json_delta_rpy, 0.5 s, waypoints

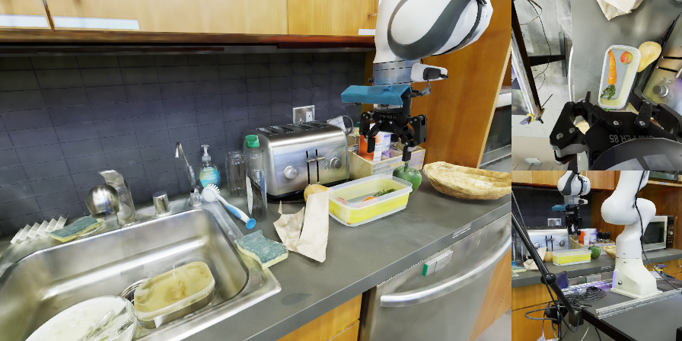R 456 6 174, 0 -8 -100, 100 6 0, 87. Camera 80 531 366, 86 -38 -35, -43 -90 -6

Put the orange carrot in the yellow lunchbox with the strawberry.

{"arm": {"position": {"x": -1.0, "y": 0.5, "z": 2.5}, "rotation": {"roll": 0.3, "pitch": 0.3, "yaw": -0.1}}}
